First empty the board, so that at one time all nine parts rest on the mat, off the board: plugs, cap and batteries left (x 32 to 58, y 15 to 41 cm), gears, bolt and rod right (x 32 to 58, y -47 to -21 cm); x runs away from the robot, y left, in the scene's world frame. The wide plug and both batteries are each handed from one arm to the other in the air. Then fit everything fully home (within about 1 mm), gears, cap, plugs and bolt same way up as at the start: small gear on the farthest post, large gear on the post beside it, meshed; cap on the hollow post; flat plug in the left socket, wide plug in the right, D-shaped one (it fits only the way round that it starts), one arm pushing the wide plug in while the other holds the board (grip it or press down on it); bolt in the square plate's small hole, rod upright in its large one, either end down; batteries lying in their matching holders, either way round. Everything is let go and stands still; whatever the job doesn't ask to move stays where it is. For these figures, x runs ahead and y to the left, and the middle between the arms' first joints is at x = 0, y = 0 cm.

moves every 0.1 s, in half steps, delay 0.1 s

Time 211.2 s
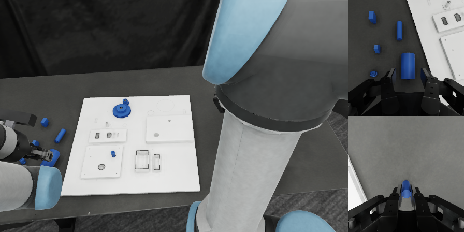C548 R542666396500600499598500478014 L408666362510591541598499478044

R281490490492500499490
R258490468490500496490
R238490440491500494490
R290494445493500495490
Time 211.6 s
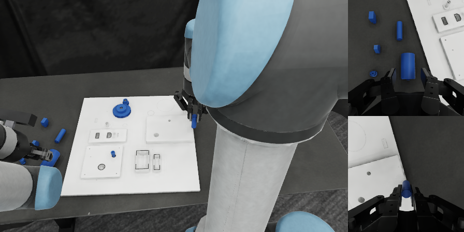C548 R513664396500600496598499478014 L408666362510591541598499478044

R266494419493500493490
R258494393493500491490
R307496407495500493490
R298496385495500491490
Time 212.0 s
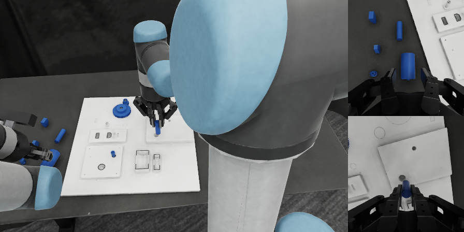C548 R484662388503600493598496479014 L408666362510591541598499478044

R305496370497500491490
R313496359497500491490
R334498365497500491490
R373500388499500494490
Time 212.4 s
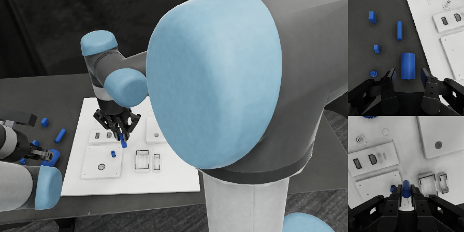C548 R461661373506600492597493479014 L408666362510591541598499478044

R418502421
R451502451
R476504474
R488504486
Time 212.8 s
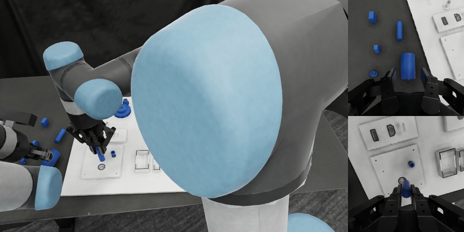C548 R449661363508599492597491479014 L408666362510591541598499478044

R495504493
R497504495
R499504496
hold
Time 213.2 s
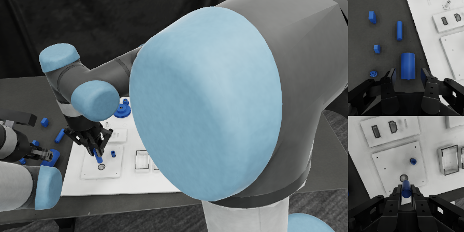C548 R447661362508599492597490479014 L408666362510591541598499478044

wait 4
R502506500
R502512500
R502512500
R500516500
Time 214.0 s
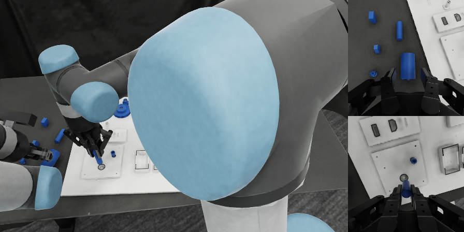C548 R447662361508599492597490479014 L408666362510591541598499478044

R500518500
R500518500
R500518500
R500518500
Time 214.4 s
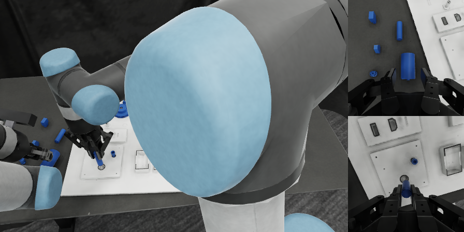C548 R447664361508599492597490479014 L408666362510591541598499478044

R502516500
R502514500
R502514500
R500514500
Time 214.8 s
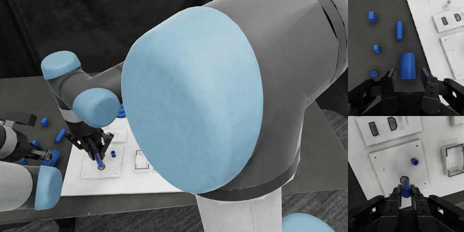C548 R447666361508599492597490479014 L408666362510591541598499478044

R500512500
R500512500
R500510500
R502510500
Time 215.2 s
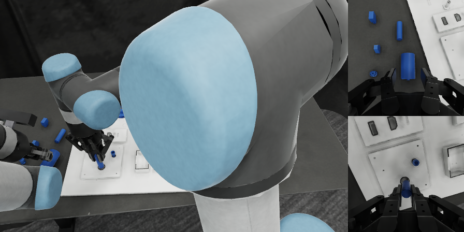C548 R447667361508599492597490479014 L408666362510591541598499478044

R502508500
R502508500
R500508500
R500506500
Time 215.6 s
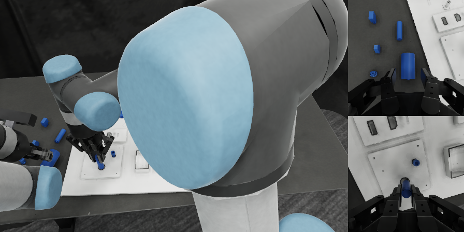C548 R447668361508599492597490479014 L408666362510591541598499478044

R500506500
R500506500
R500504500
R500504502
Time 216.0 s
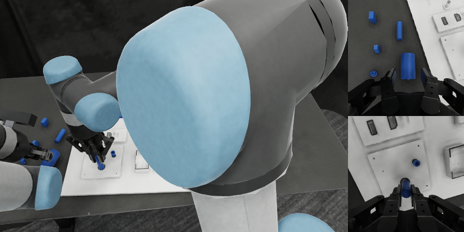C548 R447669362508599492597490479014 L408666362510591541598499478044

R500504502
R498504502
R497504504
R497504504
R498506502
R500506500
R500504500
hold
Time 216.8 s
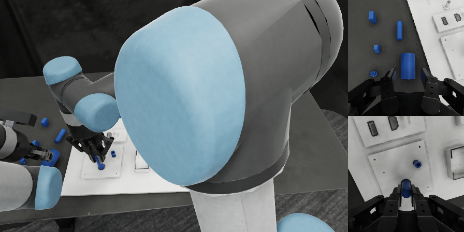C548 R447669362508599492597490479014 L408666362510591541598499478044

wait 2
R500502498504500503490
R502502498507500505490
R503502496511500508490
R505502497512500510490
R505500495514500512490
